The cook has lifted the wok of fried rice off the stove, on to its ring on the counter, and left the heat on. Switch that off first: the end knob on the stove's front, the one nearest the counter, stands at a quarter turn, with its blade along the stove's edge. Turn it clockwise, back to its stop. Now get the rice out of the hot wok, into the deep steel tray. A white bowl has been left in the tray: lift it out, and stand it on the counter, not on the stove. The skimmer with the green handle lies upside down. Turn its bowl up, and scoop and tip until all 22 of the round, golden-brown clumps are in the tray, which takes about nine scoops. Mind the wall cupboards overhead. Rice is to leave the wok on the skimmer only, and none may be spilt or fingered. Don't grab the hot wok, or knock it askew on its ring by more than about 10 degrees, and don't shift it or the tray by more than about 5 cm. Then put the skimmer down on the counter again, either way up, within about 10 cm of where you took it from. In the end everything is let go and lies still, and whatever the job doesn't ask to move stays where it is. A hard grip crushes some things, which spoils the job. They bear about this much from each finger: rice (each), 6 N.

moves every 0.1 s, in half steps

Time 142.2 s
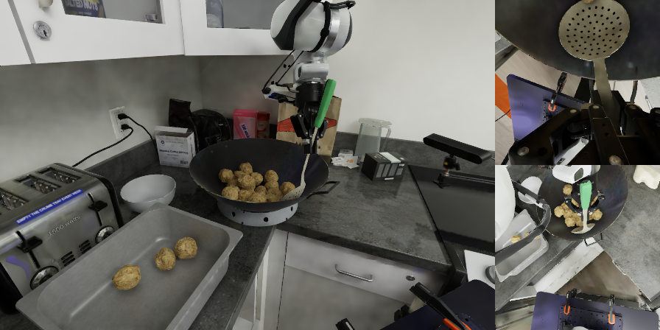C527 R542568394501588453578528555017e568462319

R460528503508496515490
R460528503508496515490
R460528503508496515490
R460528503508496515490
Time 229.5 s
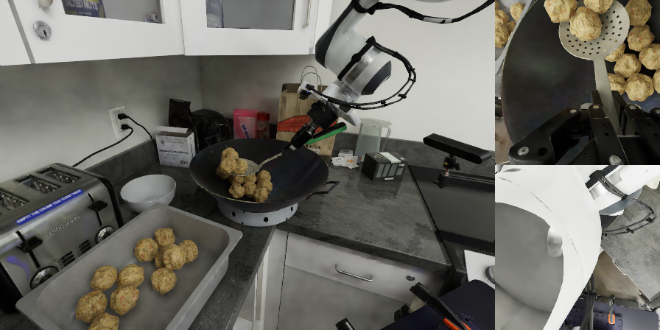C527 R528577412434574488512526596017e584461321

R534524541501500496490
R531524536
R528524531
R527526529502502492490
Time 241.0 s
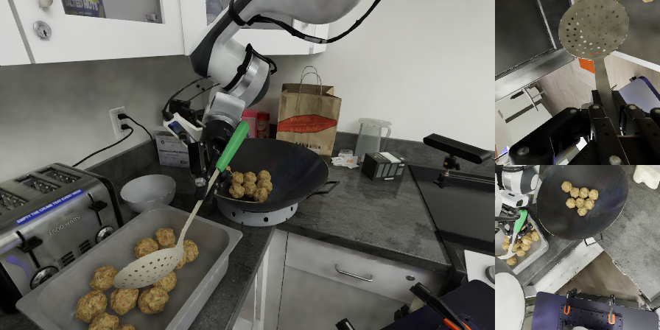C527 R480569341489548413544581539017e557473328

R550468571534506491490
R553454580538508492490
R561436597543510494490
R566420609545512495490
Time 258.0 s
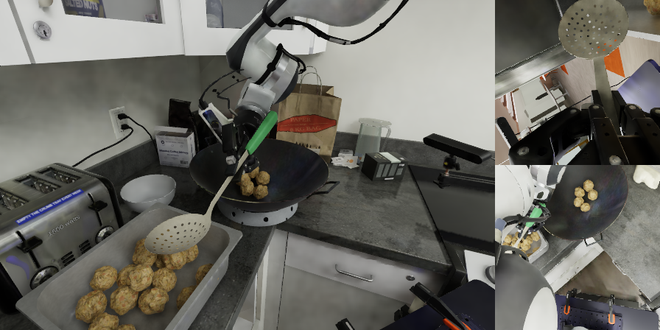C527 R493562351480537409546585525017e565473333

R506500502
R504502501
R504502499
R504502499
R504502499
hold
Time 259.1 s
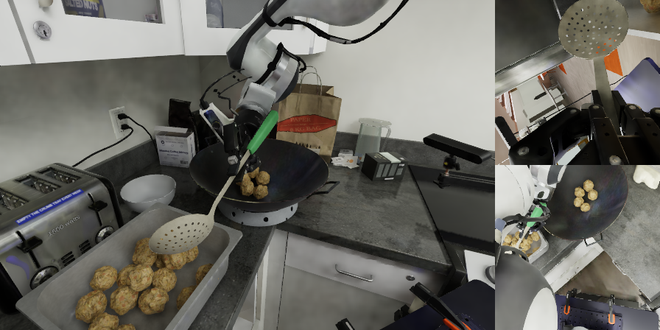C527 R494562352481539410547584527017e566473332

R542460569543516502490
R548440585551522505490
R549426589553524505490
R546422591550526507490
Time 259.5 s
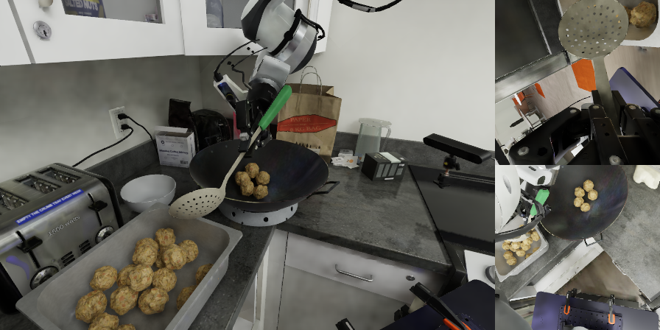C527 R500553366474557422549577540017e570466325

R548444585548520502490
R549470581542516498490
R550492577539512495490
R551520574536508490490
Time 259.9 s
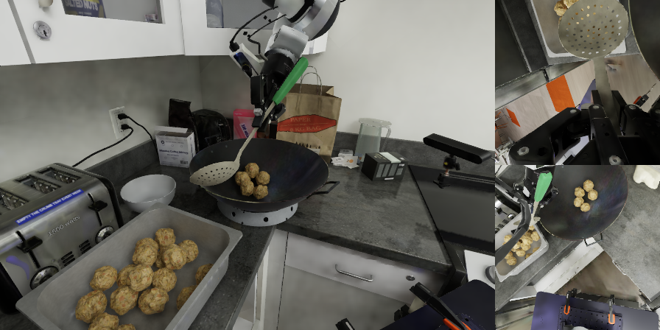C527 R507546379470572437554567551017e574460318

R554538572535504487490
R554546570534502485490
R554550570532500484490
R557552569532500484490
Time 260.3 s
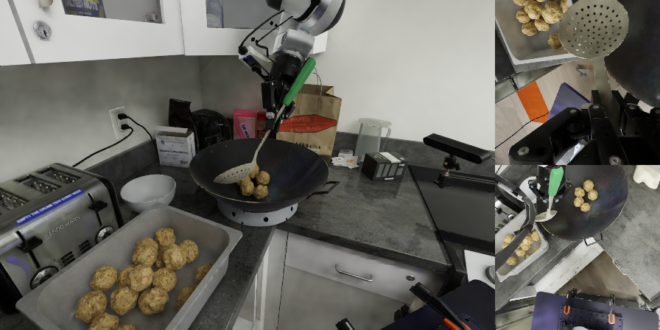C527 R516551389477583449560553560017e574460318

R555554568532500482490
R557556567533498481490
R558556565533496479490
R562554560533492474490
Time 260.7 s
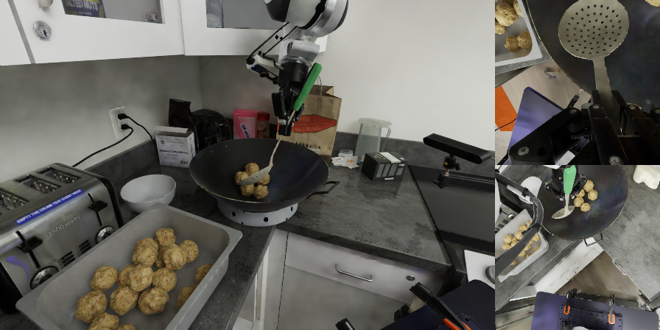C527 R526558399488592462564536568017e575460318

R565550557533492472490
R564550552532490470490
R563550548532490468490
R553552539529492473490
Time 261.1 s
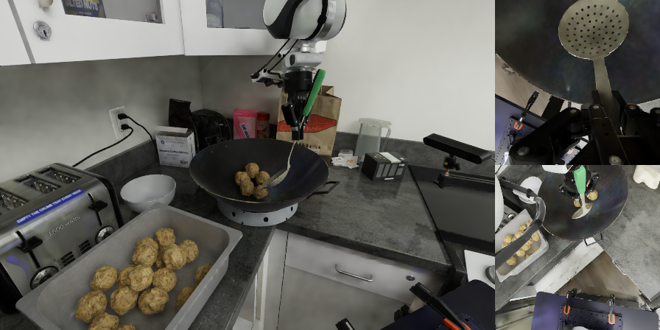C527 R537564407506597476564515576017e574460318

R545556532523494478490
R529560521517496486490
R519564514513498491490
R506558508509498497490e482506503
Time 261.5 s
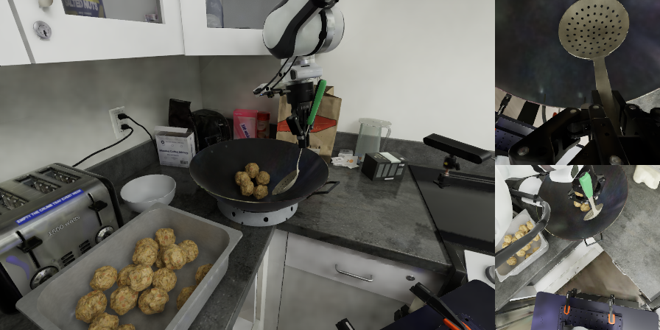C527 R542571410515597482563504578017e573461318

R500552506509500498490e482504503
R487540509508496502490
R473530513507494506490
R468526516507492511490
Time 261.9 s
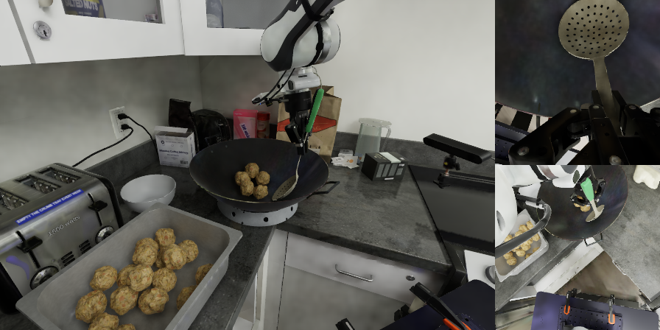C527 R541576411516597484562502579017e571462319

R465526519509492513490
R465528519509490519490
R464532516509490526490
R463536512509490532490
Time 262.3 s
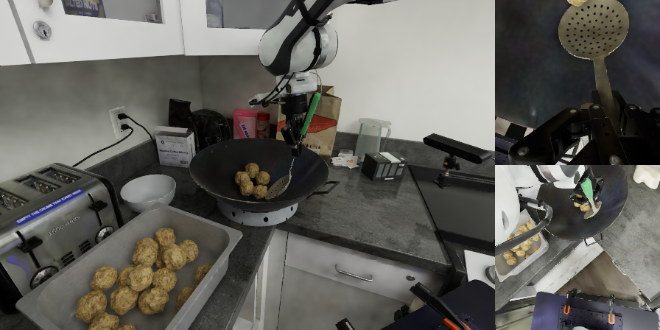C527 R537578414511599488558503581017e570462320

R466536509509492534490
R472530509507494531490
R475524507508496529490
R473520507509496528490
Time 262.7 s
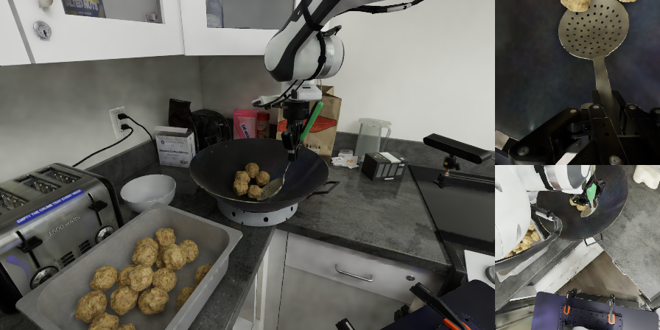C527 R535583415501600490555508583017e571462321

R471518508510496528490
R471518506510496528490
R472514509512496529490
R477510508510498524490
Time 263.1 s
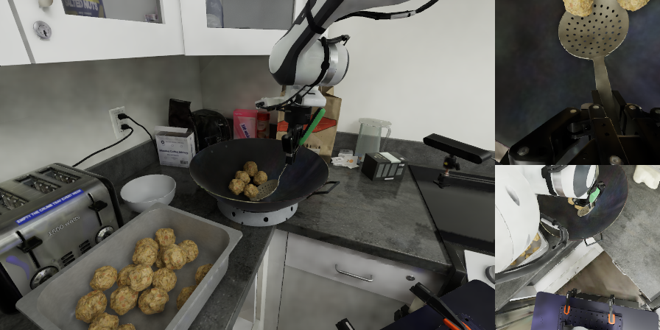C527 R533585415491599491552512584017e572462321

R479504508509500517490
R479500506509502513490
R477498506509502511490
R479496506509502511490
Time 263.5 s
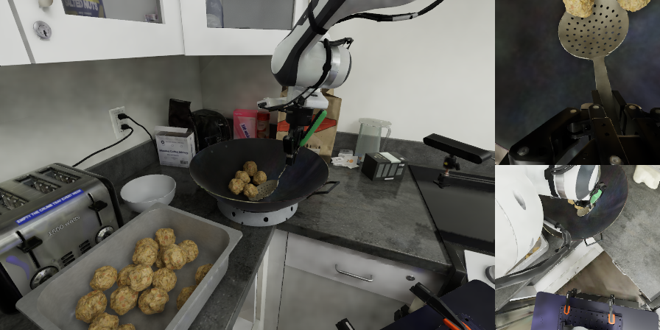C527 R533586415489599492552513585017e573462321

R479496506507502511490
R484496506508500509490
R493494504505500506490
R501492504
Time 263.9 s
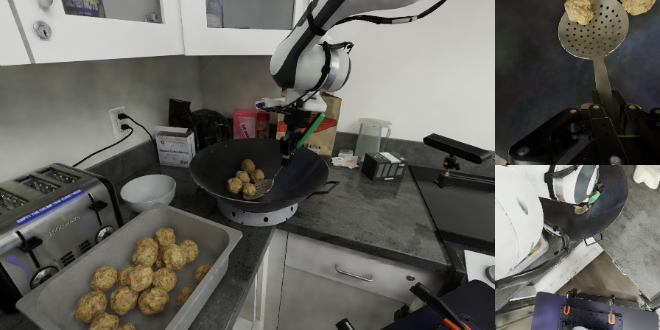C527 R530587415485599494551513585017e573462321

R503490503
R505490504
R504492501
R504496501
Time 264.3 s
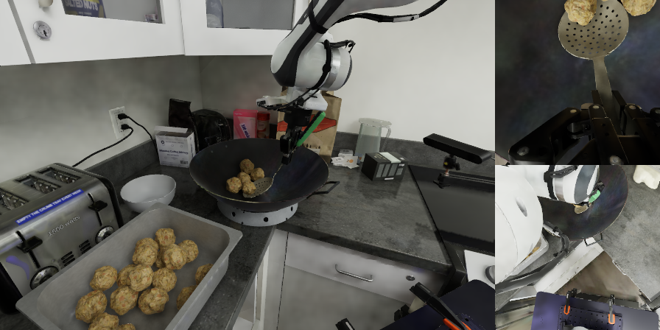C527 R530585416484599495551512585017e573462321

hold
R502502499
R503502497
R503502497
R503502497
R503502497
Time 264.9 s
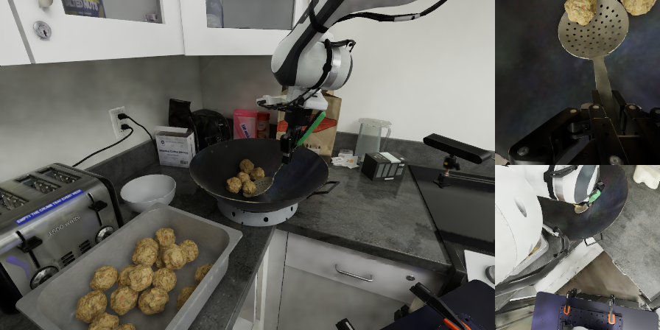C527 R531585416484599495551512585017e574462320

hold
hold
hold
hold
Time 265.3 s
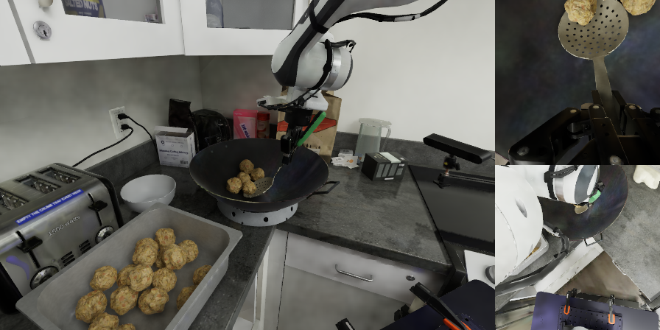C527 R531586416484599495552512585017e574462320

hold
hold
hold
hold
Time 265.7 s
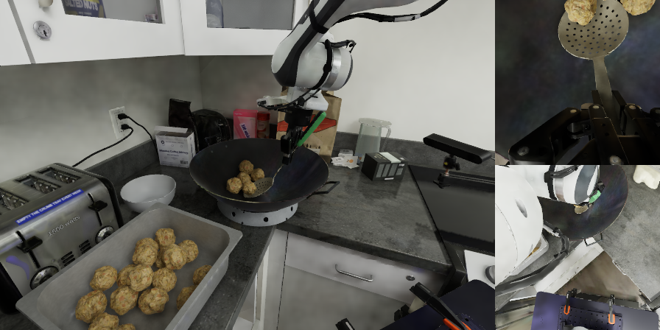C527 R531586416485599495552512585017e574462320

hold
hold
hold
hold
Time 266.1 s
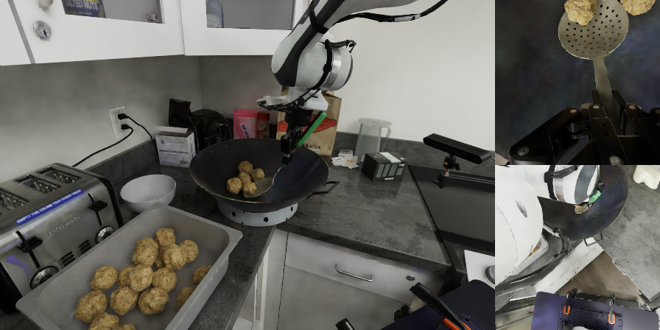C527 R531586416485599495552512585017e574462320

hold
hold
hold
hold
R502504507488510505490
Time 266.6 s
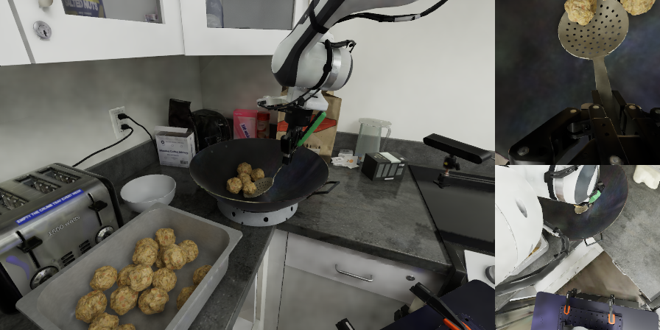C527 R531586416485599495552512585017e574462321

R502506513478518512490
R499510518469526520490
R491518529465530525490
R482526532471528529490
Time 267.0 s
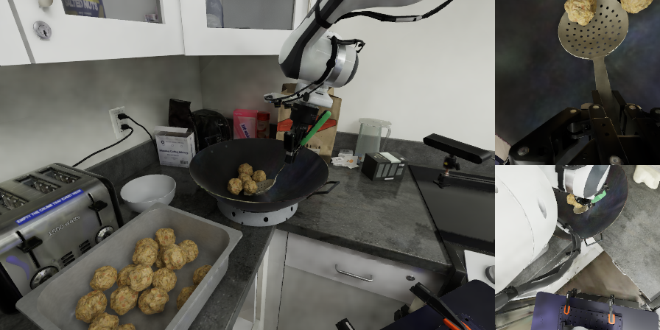C527 R533585415476596485560527576017e575463324

R473532534476526531490
R461530532489518530490
R451524531498514529490
R456516529502508521490
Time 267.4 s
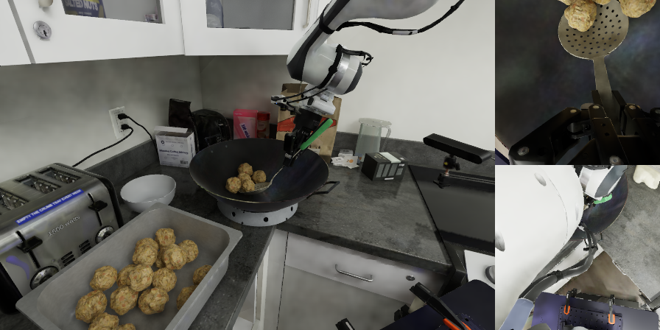C527 R531588416463591480562540568017e577467328

R454508528509506517490
R454506528513504512490
R455506526516502511490
R458508523517502511490
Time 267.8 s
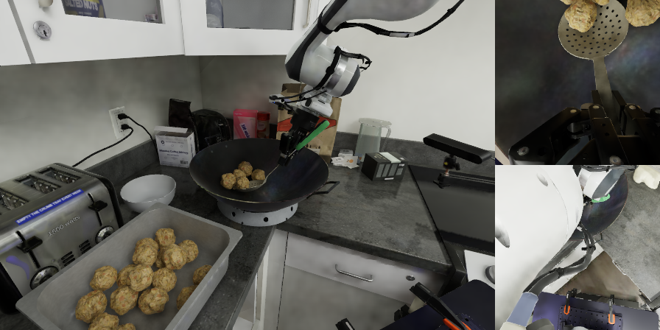C527 R527588418459590483560540569017e577467329

R461506520517502511490
R466506517517504511490
R473504513514504508490
R480500511510504507490
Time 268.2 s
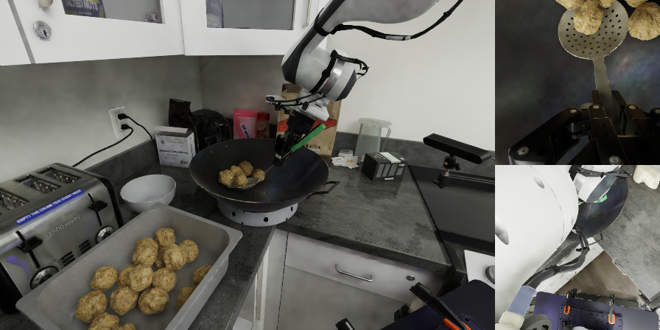C527 R524589419456589488558538572017e576467329

R487498509507504504490
R489498507505504504490
R492498506505504504490
R492498506505504504490
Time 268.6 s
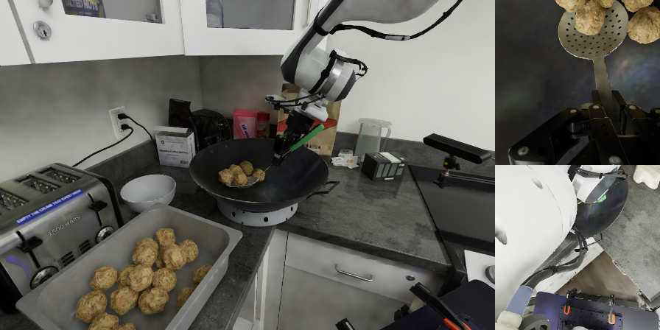C527 R523589420456589490558537572017e576467328

R493500504503504503490
R497500503
R497498503
R499498504
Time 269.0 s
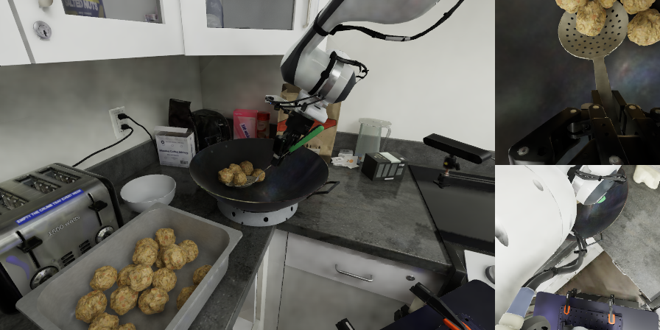C527 R522589420455589491559537572017e576467328

R499498504
hold
hold
hold
R486496504509498505490
